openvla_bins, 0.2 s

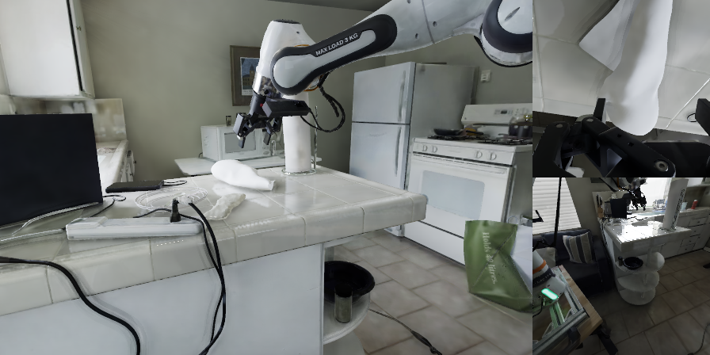R -38 -96 900, -25 79 56, -80 16 -58, 87. Camera 234, -3 -97 -22

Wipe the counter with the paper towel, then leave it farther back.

128 128 128 128 128 128 254
